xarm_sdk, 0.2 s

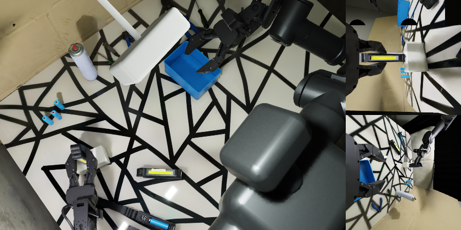R 377 -217 229, 31 76 -57, 93 -37 1, 70. L 473 232 163, 73 -64 -25, 66 75 0, 36. Camera 130 190 1201, 18 -22 -96, -78 -63 0
right.set_servo_cartesian([376.8, -217.2, 228.9, 179.3, -55.0, 68.9])
right.set_gripper_position(551)
left.set_servo_cartesian([472.6, 232.4, 162.8, -179.8, 75.5, 138.9])
left.set_gripper_position(280)

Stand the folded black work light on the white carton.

right.set_servo_cartesian([376.9, -217.5, 228.9, 179.3, -55.1, 69.0])
right.set_gripper_position(553)
left.set_servo_cartesian([471.6, 232.8, 158.7, -179.6, 75.0, 139.1])
left.set_gripper_position(518)
